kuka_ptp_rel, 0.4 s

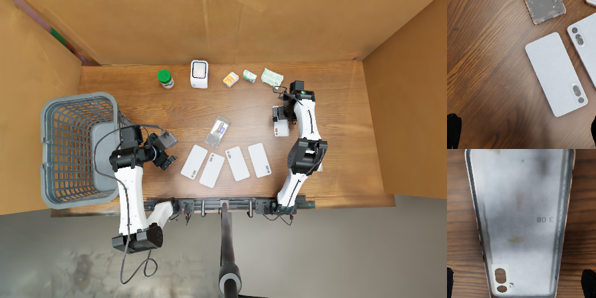R joints -7 133 110 -71 0 -8, 441 -301 57, -2 0 -100, 0 -100 0, 94. L joints 13 76 70 -73 22 58, 258 238 212, 26 -33 -91, -77 -64 1, 95. Camera 141 1 1019, 15 0 -99, 0 -100 0

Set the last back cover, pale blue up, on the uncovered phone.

R: PTP_REL {A1 -0.50, A2 -0.65, A3 -4.39, A4 3.69, A5 -0.26, A6 -1.02}
R: GRIP(95.1)
L: GRIP(95.2)
